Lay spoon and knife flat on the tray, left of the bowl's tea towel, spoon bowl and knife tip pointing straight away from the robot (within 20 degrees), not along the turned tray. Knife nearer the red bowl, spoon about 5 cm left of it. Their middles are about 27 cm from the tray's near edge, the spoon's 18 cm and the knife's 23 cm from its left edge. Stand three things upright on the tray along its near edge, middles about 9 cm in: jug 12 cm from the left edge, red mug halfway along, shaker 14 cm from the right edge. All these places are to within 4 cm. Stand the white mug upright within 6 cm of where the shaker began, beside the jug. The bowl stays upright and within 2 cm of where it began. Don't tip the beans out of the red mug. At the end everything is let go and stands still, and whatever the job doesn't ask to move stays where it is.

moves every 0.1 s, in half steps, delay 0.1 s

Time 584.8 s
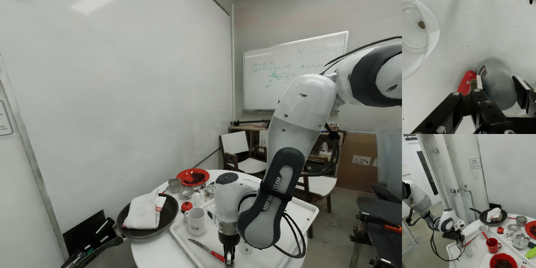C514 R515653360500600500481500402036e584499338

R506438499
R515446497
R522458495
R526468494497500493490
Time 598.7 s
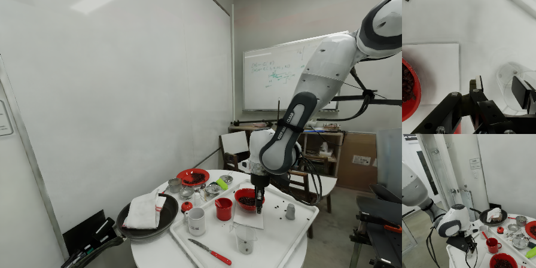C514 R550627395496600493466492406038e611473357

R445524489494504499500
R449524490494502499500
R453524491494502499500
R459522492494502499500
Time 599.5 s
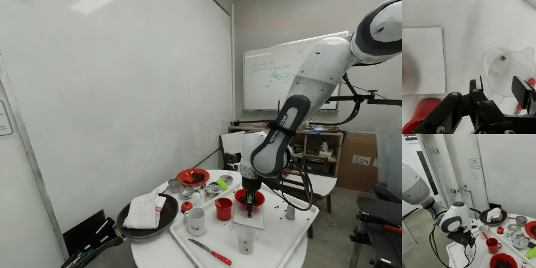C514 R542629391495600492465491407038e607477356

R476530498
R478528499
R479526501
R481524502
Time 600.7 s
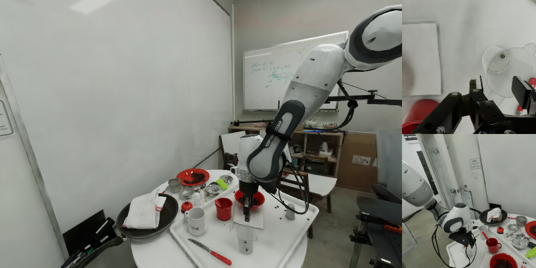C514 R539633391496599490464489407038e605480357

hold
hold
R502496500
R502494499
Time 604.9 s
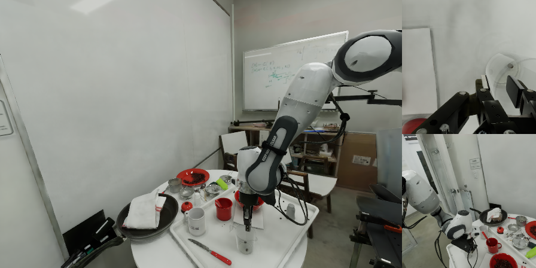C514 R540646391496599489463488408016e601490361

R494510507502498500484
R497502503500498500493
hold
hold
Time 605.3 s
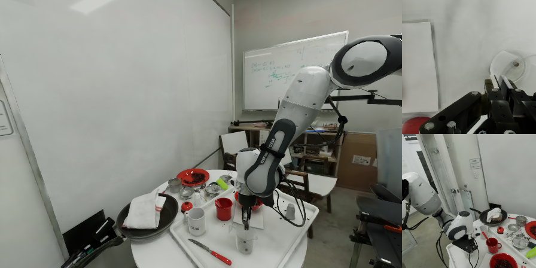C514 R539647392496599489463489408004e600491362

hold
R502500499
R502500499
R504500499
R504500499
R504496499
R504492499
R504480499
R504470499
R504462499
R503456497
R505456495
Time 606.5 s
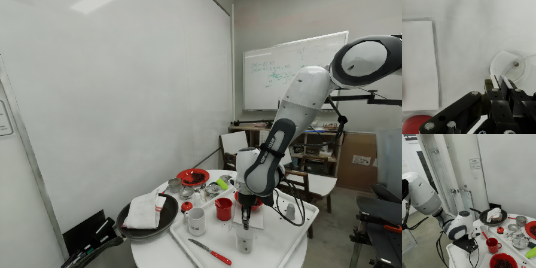C514 R538646392496599490464489407004e600491361

R506460493
R508466492
R511472490
R511474490
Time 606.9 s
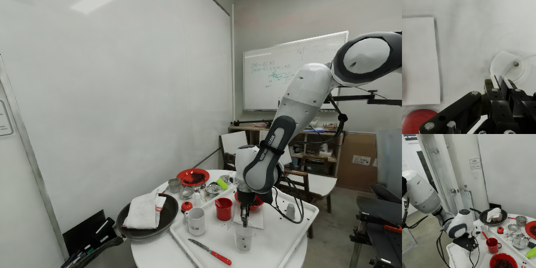C514 R538644393495599490464489407004e601490361

R511474488
R511476490
R511482490
R508488494
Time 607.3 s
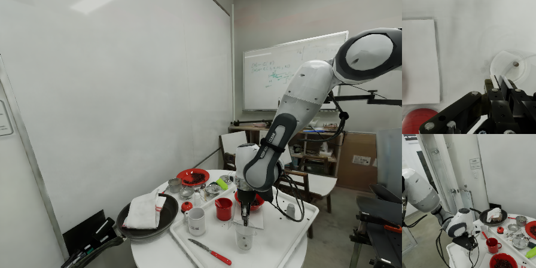C514 R539642392496599489464489407004e602488360

R503496495
hold
R498504500
R496504501
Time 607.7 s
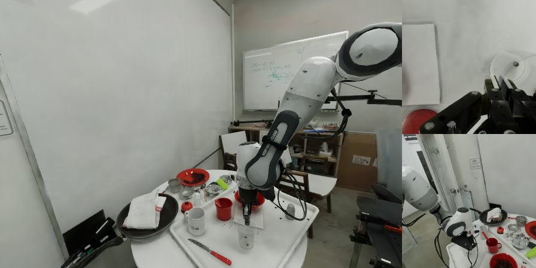C514 R540641391497599489464489407004e602486360

R496504501
R496504501
R496504493500504502496
R495504485500508502496
R496504458500516502496
R497504434502524500496
R498502415504530501496
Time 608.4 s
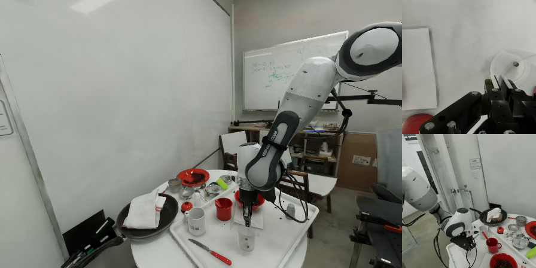C514 R540642387496599488459487410004e601486358

R498498403504534501496
R501494416503532503496
R505492427503530503496
R508494440503528503496
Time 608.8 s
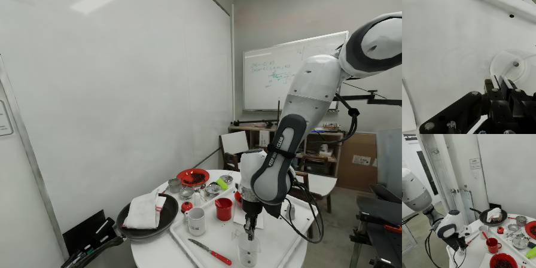C514 R539643373495599489446488417004e598484353

R508494450503526503496
R504494468503518503496
R501502478503514503496
R498508483503514503496
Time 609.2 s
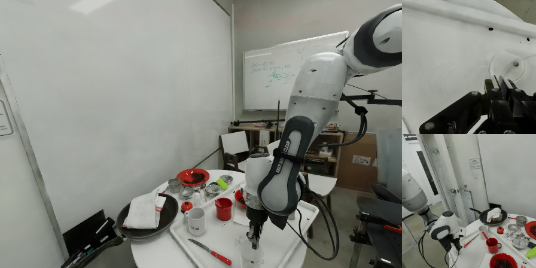C514 R540643366494599489438488422004e597483349

R497512485503514503496
R497514487503512503496
R494518492503508503496
R492522498503506503496
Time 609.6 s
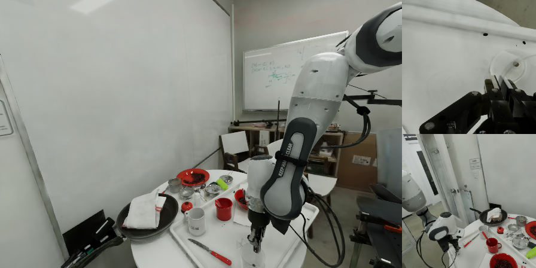C514 R541644364494599490435488425004e597483348

R491526502503506503496
R491526504503504503496
R489526504503504503496
R486522505503504503496
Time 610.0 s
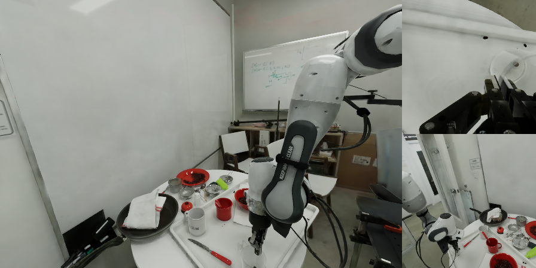C514 R542646363494599490434489426004e596484348

R485518505503504505496
R484516506503504505496
R482514506
R483514504503502505526
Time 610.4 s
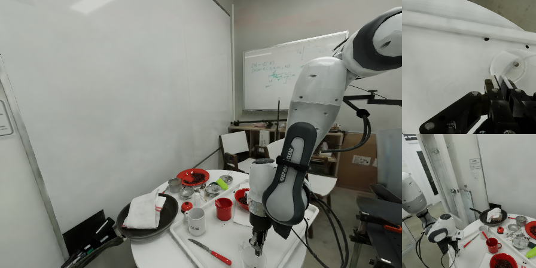C514 R542647363494599490434489426004e595485348

R483512504503502505526
R485512503501502502524
R489510504500502502515
R493508503500502500506
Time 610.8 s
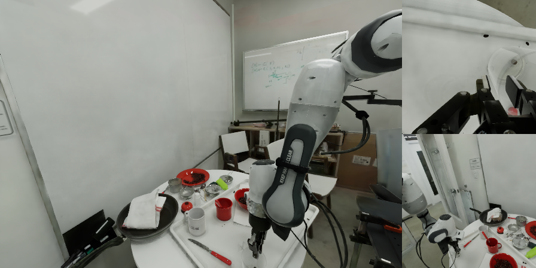C514 R540648364493599491433489426030e595486349

R496504501
hold
hold
hold
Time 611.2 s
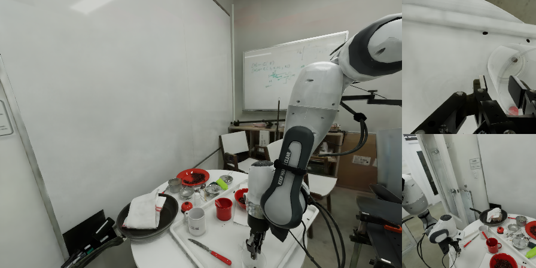C514 R540649364492599492433489427030e594487349

hold
hold
R502496500
R502496500
R504496501
R504496501
R504496501
R504496501
R504496501
R504496501
R504496501
R504496501
R502498500
hold
hold
R502498499
R502498499
R504498499
R504500499
R505500497
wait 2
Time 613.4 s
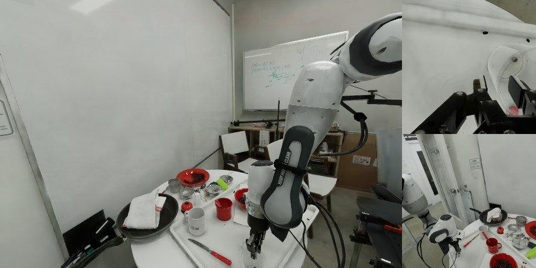C514 R540648364493599492433489427030e594487349

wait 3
R498488500
R498476500
R499448504
R499426506
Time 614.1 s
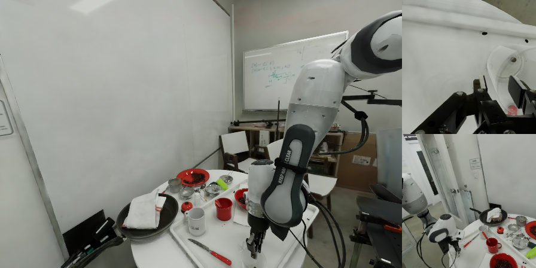C514 R540646364493599491433489427030e596484348

R496428534502500499506
R492440560502500499506
R494462558
R491482572502498499500
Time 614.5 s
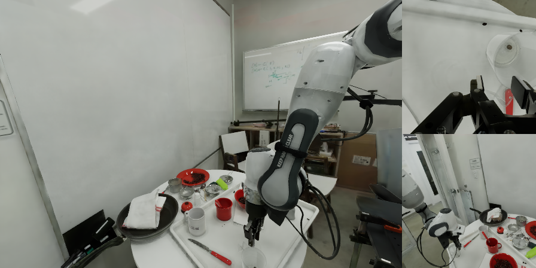C514 R539636370493599492432490427036e599478346

R482496582502496499500
R477502597503494497500
R477508579502494499500
R474512584502492499500
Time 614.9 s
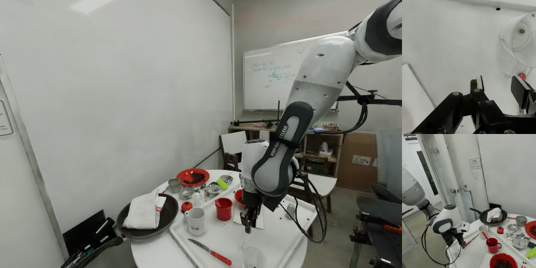C514 R538632380494600493431491428036e600477348

R473518588502492499500
R470520602504490499500
R474524582504492499500
R475524587502492499500
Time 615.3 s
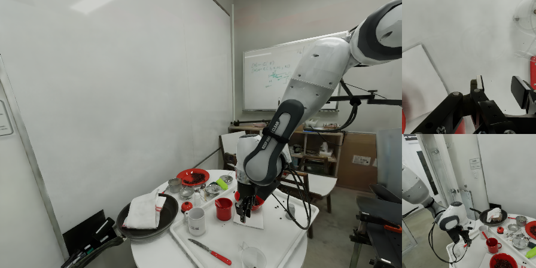C514 R536630391495600495431493428036e601479350

R474524592503492497500
R471522604503490497500
R473522586504490499500
R474524591504492499500
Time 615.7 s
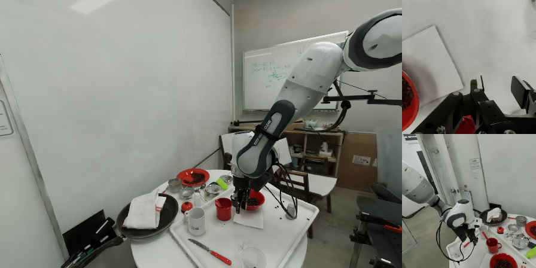C514 R534629402496600496431494428036e600482353

R473526594504492499500
R473524605505490497500
R477526587503490497500
R476526591503492497500
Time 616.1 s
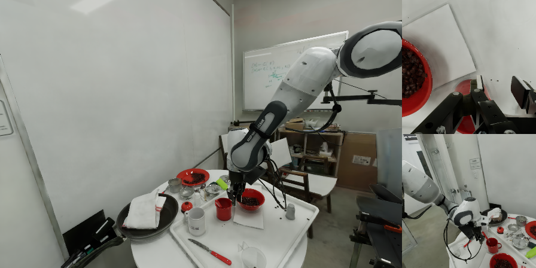C514 R532628413497600497431496428036e599487356

R475526595505492497500
R474526601505492497500
R477528587504492499500
R481532582504492499500
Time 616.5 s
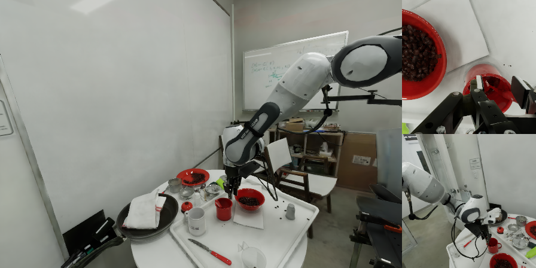C514 R529627423498600498431497428036e599492360

R483536572502490499500
R484536566503490497500
R486534560503492497500
R487534556504492499500
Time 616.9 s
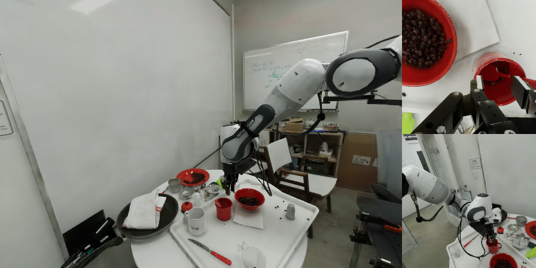C514 R528628430499600498432498427036e598496362

R489534547504492499500
R492538541504492499500
R496540536502492499500
R496542536502492499500
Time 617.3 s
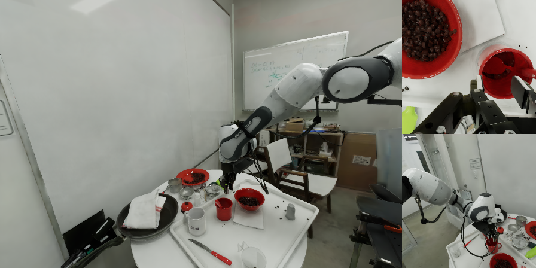C514 R526629433499600499432498427036e598500364

R498542534502492499500
R499540531502492499500
R499538529502492499500
R498534524502492499500
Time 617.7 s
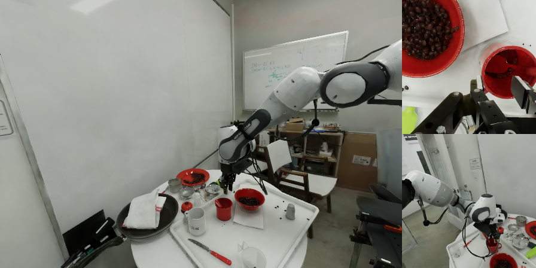C514 R526631434499600498432498427036e598502365

R499532522502492499500
R501530523502492499500
R501528523502494499500
R501528521504494499500
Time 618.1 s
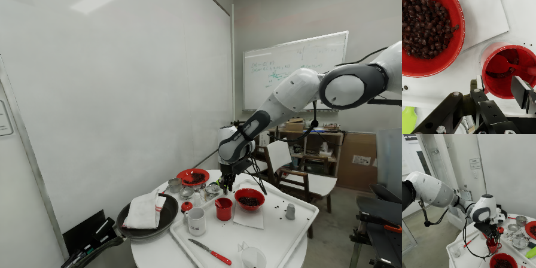C514 R526632435500600499432499426036e598504365

R500524518502494500500
R497518514
R491508510
R491500504
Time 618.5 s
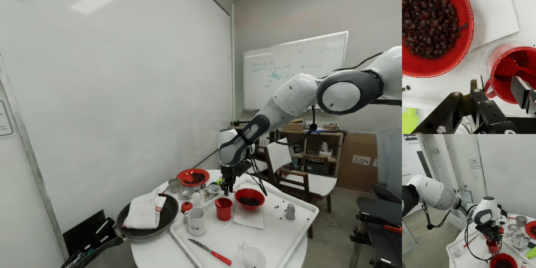C514 R527635437501600499434500425036e597507366

R492494500
R495494497
R499496496
R503498495
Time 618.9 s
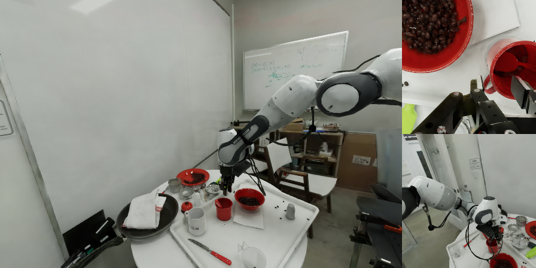C514 R526635438500600500434499425036e598508367

R505498497
R505498497
R505498497
R505498497
R503498495
R503498495
R503498495
R503498497
R503498497
R502496499
R502496499
R502496499
